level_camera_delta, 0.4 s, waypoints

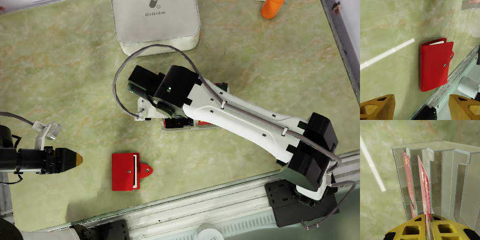R -5 690 140, 2 100 6, -7 -6 100, 1. L -287 722 11, 72 70 1, 70 -72 3, 50. Camera 808, 0 99 17, 100 0 0

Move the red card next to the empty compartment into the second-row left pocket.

R502510499505501494499 L500500500500500500501
